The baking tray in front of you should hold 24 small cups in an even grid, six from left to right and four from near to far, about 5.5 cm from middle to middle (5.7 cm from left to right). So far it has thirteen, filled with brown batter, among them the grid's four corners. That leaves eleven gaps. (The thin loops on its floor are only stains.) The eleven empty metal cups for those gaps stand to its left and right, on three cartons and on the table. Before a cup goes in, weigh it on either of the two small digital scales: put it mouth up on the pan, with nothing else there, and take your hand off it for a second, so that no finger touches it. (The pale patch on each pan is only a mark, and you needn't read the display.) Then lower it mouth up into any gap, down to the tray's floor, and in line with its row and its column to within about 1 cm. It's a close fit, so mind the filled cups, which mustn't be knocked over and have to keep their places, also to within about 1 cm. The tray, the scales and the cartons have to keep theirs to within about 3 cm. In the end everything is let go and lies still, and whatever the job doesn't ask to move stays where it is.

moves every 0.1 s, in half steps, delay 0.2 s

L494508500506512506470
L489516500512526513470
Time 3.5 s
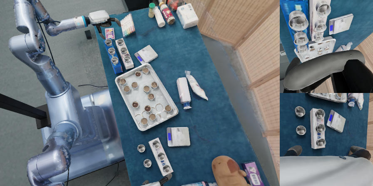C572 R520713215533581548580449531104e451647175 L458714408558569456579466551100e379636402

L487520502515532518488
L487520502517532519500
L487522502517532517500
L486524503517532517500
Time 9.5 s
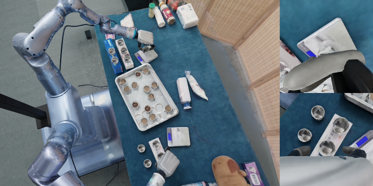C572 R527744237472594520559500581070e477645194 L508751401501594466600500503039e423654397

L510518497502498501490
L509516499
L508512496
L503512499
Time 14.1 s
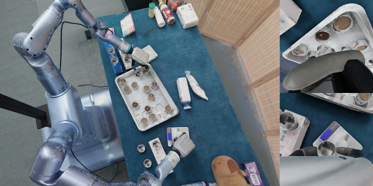C572 R549748258477594524571500570039e485652207 L497745361487582445597500478039e422648398

R520510520502506501490 L487500448496508501490
R512512515499504502490 L486504450498508499490
R517516512499506502490 L483506441500510500490
R518518519 L477506422496514501490
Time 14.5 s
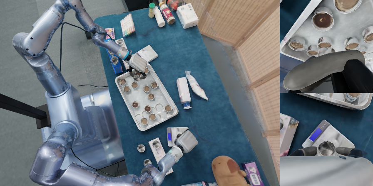C572 R554751262478594525574500567039e487657212 L493746350483583446596500471039e423649397

R510512512 L486502450496508501490
R503510503 L487506455498508499490
R502512501 L486510450501510498490
R500512500 L483510441497510501490
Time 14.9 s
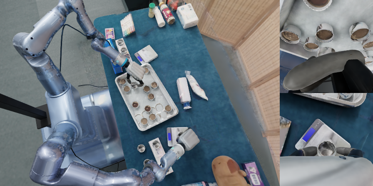C572 R557753265478594526576500565039e487660215 L490747339479582447593500464039e426651396

R499510502 L487508453497506501490
R502504501500502500490 L493504472
R500504500 L494506476500504500490
R498504499 L497510480
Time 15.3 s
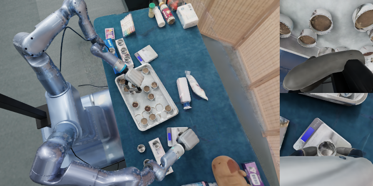C572 R558755265478594526576500565039e487662216 L487749330476582448591500459039e429654394

R498506499 L495510479498504499490
R499504497 L497508484
R499504496 L498508489
R499504496 L498508489500502500490
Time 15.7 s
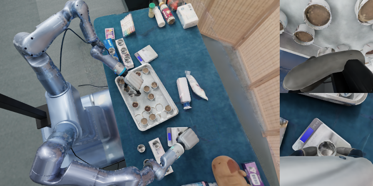C572 R558756266478594526576500565039e487662216 L486750326475582448590500457039e430656392

R499504496 L498508489
R501504498500500500537 L499504491
R501504498500500500537 L499502496
R498502499500500500522
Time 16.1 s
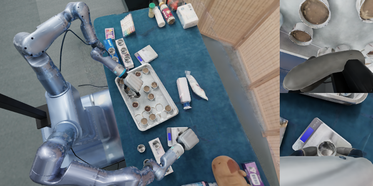C572 R558756265478594526576500565042e487663216 L485752325474582448590500456039e431657392

R500498500500500500506
hold
R503496499
hold
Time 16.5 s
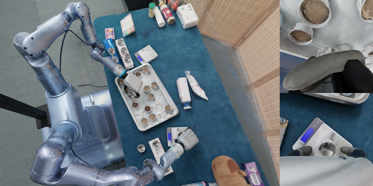C572 R557757265478594526576500565063e487663216 L485752324474582449590501456039e431658392

hold
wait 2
R503500499507500505500 L501512503
R503498499515500512500 L502526505
R500502500514496514500 L498534506
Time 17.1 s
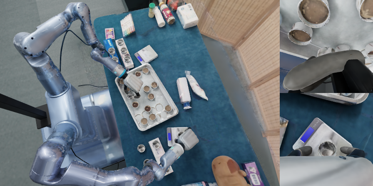C572 R558756265477593528577500564063e487663217 L485752324474582448590500456039e431658391

R496504505514494514500 L495534502
R494506504515494512500 L496524501
R492506504514494514500 L497518501
R489512500505496508460 L497510501500502500521
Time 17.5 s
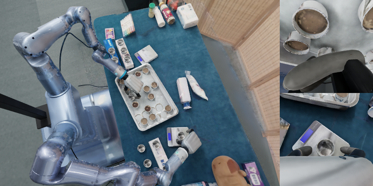C572 R559755265468586541578499563063e486669220 L486758325475582448590500456039e431663390

R486516503497494501460 L496508501502502501521
R490508503499496502478 L495504502502500501511
R494504500499498502490 L496500501
R490492503500498500490 L497482501
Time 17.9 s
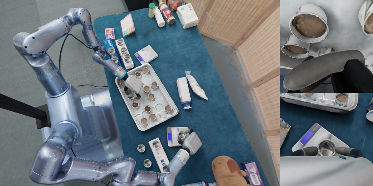C572 R559755265464582544577499564038e483678223 L486759325475582449589499455046e431664390

R490480505500496500490 L499466504
R477468515501494503490 L495448515
R469464521501490498490 L488438528503498499500
R470472523502492501494 L489450530
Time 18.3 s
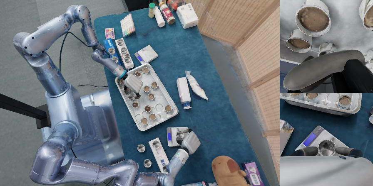C572 R556753266462582542575500566035e486670221 L485755325475582449589500455047e430660391

R469478521502490501500 L484458537504496499500
R456484527500484500500 L478460549504496499500
R500500500500500500500 L500500500500500500500
R500500500500500500500 L500500500500500500500
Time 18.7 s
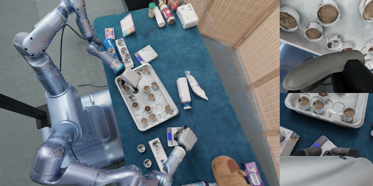C572 R549749270459582540570500572020e488660217 L482745331476583450590500456047e427650395

R490504498 L492492497
R484502509 L498492512
hold
hold
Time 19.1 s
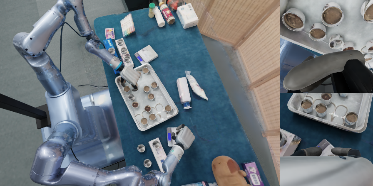C572 R548749270458582539569500573020e488659217 L482744332476583450590500457047e426648396

hold
R502500501500502500540 L495488507500500500519
R505500498500504500540 L493476512502498501519
R508500496500506500531 L484468537504496499511
R508500495500506500515 L476466553505496498505
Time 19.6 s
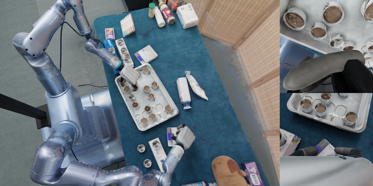C572 R548748271459582539569500572044e488659217 L481742333476583450590500457058e425646397

R505500498500504500509 L482478544505496498500
R506502496500506500500 L478484547507496498500
R506502494500508500500 L473482556507496498500
R509502493499508502500 L472484566507494498500
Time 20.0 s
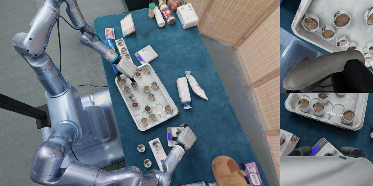C572 R550748270460582540571500570063e488658217 L478737341478585452591500459063e419639399

R509504493501508503500 L472486566508494496500
R511504493500508500500 L471488568508494496500
R508504496500508500500 L470490566507494498500
R506506496501508503500 L471492568510494497500
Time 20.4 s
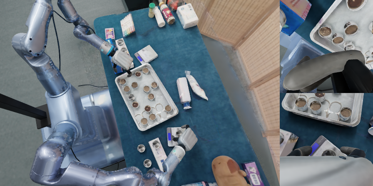C572 R552748269462582542575500567063e488658216 L472733353481587455593500462063e410633401

R509506493502508501500 L470492572510494497500
R509508493500508500500 L471492568508494496500
R506510496499508502500 L470494570510494497500
R505510498499508502500 L468496569510494497500
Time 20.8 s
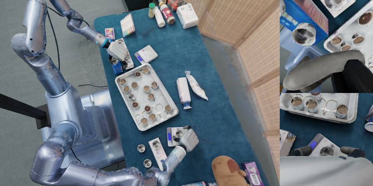C572 R554749268465582544578499563063e488659216 L466731365484590458594501466063e403628402

R503512497502506501500 L469498567508494496500
R501512498 L471502562507494498500
R499512497 L476504555507496498500
R498510499499502502500 L479504546505496498500
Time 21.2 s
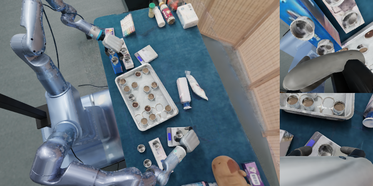C572 R555750268467582546580499560063e488660216 L461731377488592462595500469063e399626401

R496510499 L482502538
R498508499 L486502527503498499500
R497504501 L490506522
L492508516503498499500
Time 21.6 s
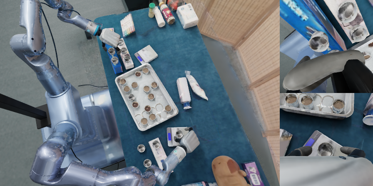C572 R556751268467582547581500558063e487661216 L457731386490593465596500472063e396626402

R498504499 L493510514
R498504499 L493508512
R498502499 L493508512
L493508512502498501500
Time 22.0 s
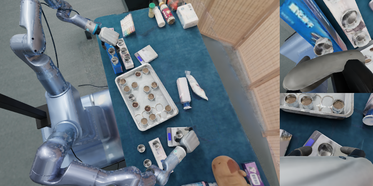C572 R556751268467582547581500558063e487661216 L455733389490594466596500473063e395627402

L494508511
L496506505
L497502501
hold
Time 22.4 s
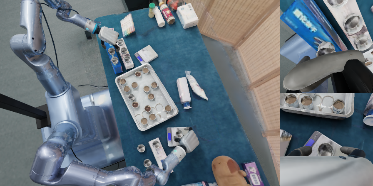C572 R555751268466582547581500558063e487662216 L454734392491594467596500473063e395628402

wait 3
R500506500 L499510502
R498514499 L499518502
R496518501 L500520500
R495518502 L500518500
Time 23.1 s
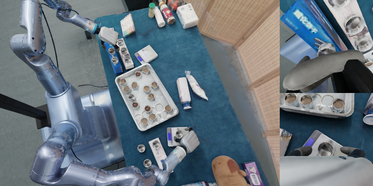C572 R556752267467582546581500558063e487662217 L454735392491594467596500474063e395629403

R499516504 L500514500
R496516505 L501512498
R496512505500500500460 L503508499501500498460
R497506503500500500460 L503504499501500498460
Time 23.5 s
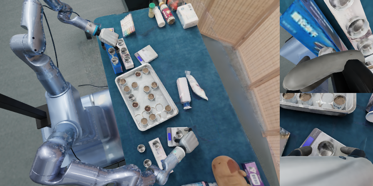C572 R556755267467582546581500558063e487665218 L454738392490594467596501474063e395632403

R499500502502500501478 L503498499500500500477
R499498502502500501489 L503496499500500500489
R494484504501498498489 L510482502500500500489
R489472507500498500489 L516472502500500500489
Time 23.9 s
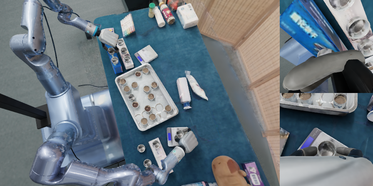C572 R555756267467582546581500558039e487666218 L454739392491594467596500474039e395633404

R480462514502492501490 L542476507500498500490
R466464524502486501490 L564490511
R463472527503484499490 L562496510501498498490
R460478528501484498490 L561506507
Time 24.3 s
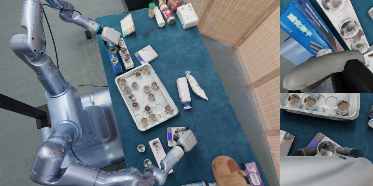C572 R551752269464582544579500562039e487660215 L459735393491594466597501475039e397630403

R452480532500480500490 L565516509500496500490
R446480538502478501490 L575518510
R466486522501486498490 L549512505500498500490
R464492523500486500490 L547514504502498501490
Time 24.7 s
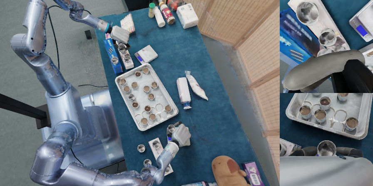C572 R542748275459582540570500572039e488655214 L472737395493594467597500477039e404633403

R453490530500482500490 L559520509499496502490
R441490538502476501490 L572522507500496500490
R464492523502486501490 L547516504
R464494523501486498490 L546518502
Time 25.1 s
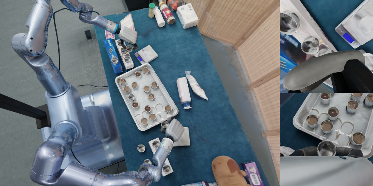C572 R532746280455582534561500579039e488652214 L483740397493594466598500480039e410638402

R453496530500482500490 L559526509500496500490
R441494538502476501490 L569530508
R463496525500484500490 L544520503
R459500525500484500490 L543524505502500501490
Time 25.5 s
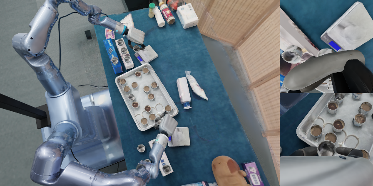C572 R523746285451582529551500586039e489650215 L494744399494594466598500482039e417645400

R446502531500480500490 L552534508499496502490
R435504538502476501490 L559536507
R440508536502478501490 L542532502
R448512532500480500490 L527526501
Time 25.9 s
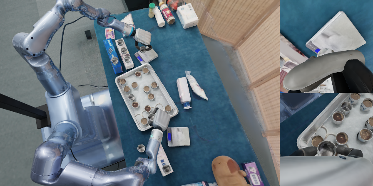C572 R514746290448582522539500592039e490650218 L504749401495593465599500485039e424653397

R454510528500482500490 L518520498503500499490
R462508522502486501490 L513516498
R476506515501492503490 L510510497
R483510511499494502490 L504508499
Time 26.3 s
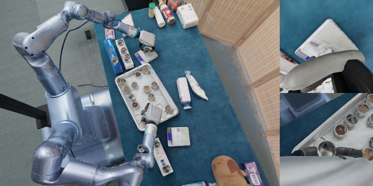C572 R504748296446583515527500596039e490652221 L509754401495594466599500485039e428660393

R488512510500494500490 L503508499
R486512510 L501506498
R488510509500496500490 L501504498
R491510507 L501504498
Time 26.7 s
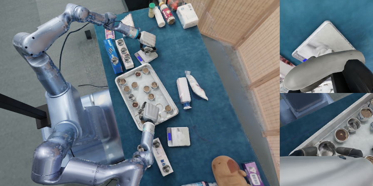C572 R501750297445582513523500597039e491654223 L510756402495594466599500486039e429662392

R491510507500496500490 L499506497
R492508505 L499504497
R494504504 L499504497499500502537
R499500504 L501504498500500500537
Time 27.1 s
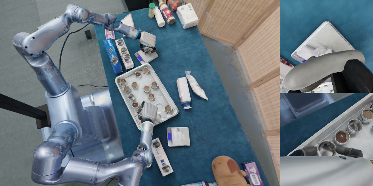C572 R499752298444582511521501598039e490655224 L510757402495594467599500486039e429663391

L501502498500502500522
L501498498500500500505
R497498503
hold
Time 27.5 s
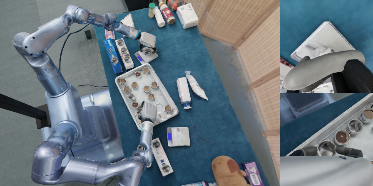C572 R499753299444582511521501598039e490656224 L510757401495594466599500485063e429664391

hold
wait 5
R501514503 L500498500502500501500
R503526503 L499498502506500500500
R500532500 L499498502507500498500
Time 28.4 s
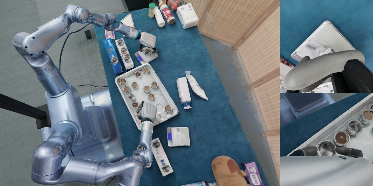C572 R499753299444582511520500598039e490656225 L510757401495594467599500485063e429663391

R499532497 L497498501507500498500
R499524497 L495500502507500498500
R499518497 L495498502506498500500
R499510497500500500521 L496502501504498501460
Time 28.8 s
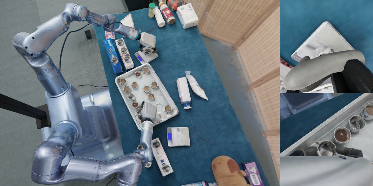C572 R499758300444582511520500598039e490661226 L511756402496596472599500484063e429661392

R499506496500500500521 L497502501500498500460
R501502496500500500511 L497502501500500500478
R501500496500500500505 L497500501500500500488
R499486496 L496486494500502500488
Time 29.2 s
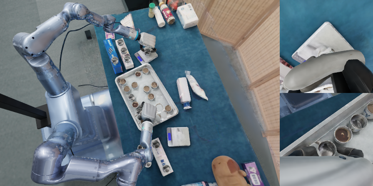C572 R499760300444582511520500598046e489663227 L510756402496597474599500486039e428660393

R502472494 L493474489500500500488
R515464476497508497500 L482466472
R527460456496512492500 L470466453
R523474460498512495500 L473476458
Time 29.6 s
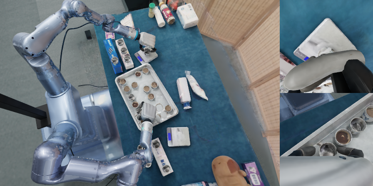C572 R499756299445582511520500598047e490659225 L509753400496597476599500484039e426657395

R525482456498512495500 L473482456495496502490
R524480445496514494500 L467482450
R533478438495518492500 L464482436494496500490
R533480438496518492519 L465482438496496499490
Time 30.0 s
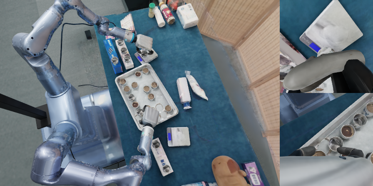C572 R503750291449585514527500596047e489652217 L504748391496597477599500485039e421650399

R532482435496518492519 L463486438
R530484434496518492512 L466486435
R530484436496518492505 L468490437498498499490
R532486435495518492500 L466494436
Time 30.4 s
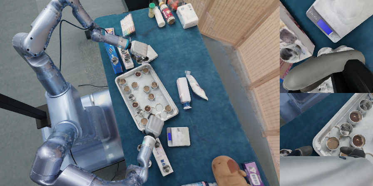C572 R509746278457589517537501593062e486646208 L497745379496597476599500486039e421646399

R531486437496518492500 L466498436498496499490
R529492438496516492500 L469508440
R524496445496514492500 L472514449
R519498454498512495500 L475514457
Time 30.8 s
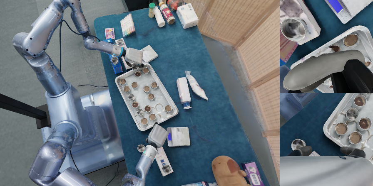C572 R515743266464591519548501588063e483643202 L490744367497597475599500488039e423646397

R516498463499510496500 L481512465
R514498473499508496500 L487508476
R511502476499506497500 L490512486
R509506480499504497500 L495516492
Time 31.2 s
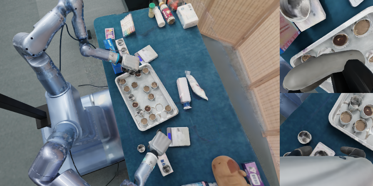C572 R518743258469593520554500584063e480642198 L486747359497597475599500488039e426652396

R509508482 L496518494
R505510485498504499500 L497514497
R503508486 L497512497
R503508486498504499500 L495514496
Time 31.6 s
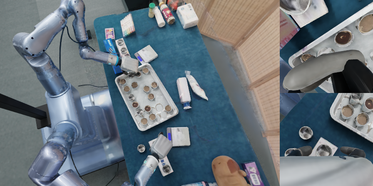C572 R520744255471594520556500583063e479643197 L485750357497597474599500488039e426655395

R505508487 L495514496
R503506491 L498508499
R502504494
R499502497
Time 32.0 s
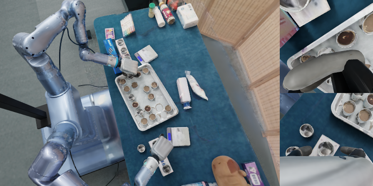C572 R521745253472594520557500582063e479643196 L484752356497597474599500488039e426658395

R499502497
R499502496
R499502496
R499502497
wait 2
R498508499 L498514499
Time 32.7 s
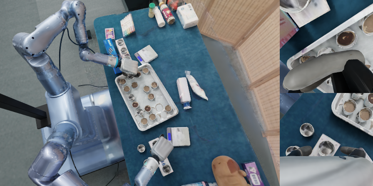C572 R521745253472594519557500582063e479644196 L484752356497597475599500488039e426659395

R498516499 L497526501
R500520500 L496534501
R500518500 L498532499
R500514500 L497524497
R500512500 L497516497
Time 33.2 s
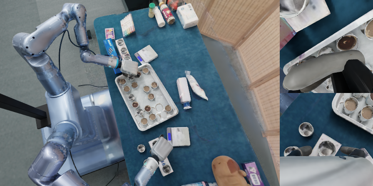C572 R521748253472594520558500582063e479646196 L484757356498597475599499488039e426662394

R500508500501502498460 L497510497497500501520
R497504501500502500460 L496508499497500501520
R499498502502502501478 L496504499499500502510
R501496503500500500490 L496502499499500502505
